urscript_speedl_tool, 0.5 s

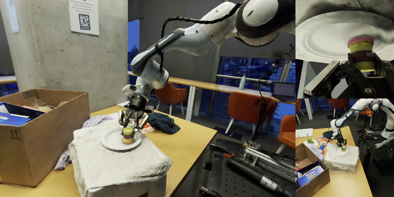R -69 322 528, -22 67 -71, 95 0 -30, 41. Camera 516, 1 30 95, 100 -4 0

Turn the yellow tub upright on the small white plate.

speedl(in_tool([-0.019, 0.001, -0.016, 0.00, 0.03, 0.00]), a=5)
rq_move(254)
